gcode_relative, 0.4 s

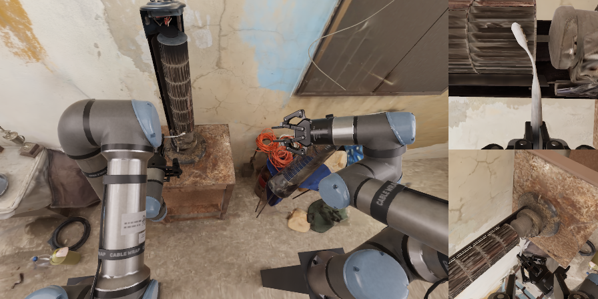R 408 -211 801, 42 69 -59, -76 -9 -65, 40. L 554 194 612, 100 -7 -5, -5 0 -100, 9. Camera 40 34 1303, 53 -12 -84, -10 -99 7

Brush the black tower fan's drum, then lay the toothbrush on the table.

T1 G91 G1 X0.0 Y0.0 Z0.0 A0.0 B0.0 C0.0 S39.6
T2 G91 G1 X-8.0 Y7.0 Z17.9 A0.0 B0.0 C0.0 S0.3
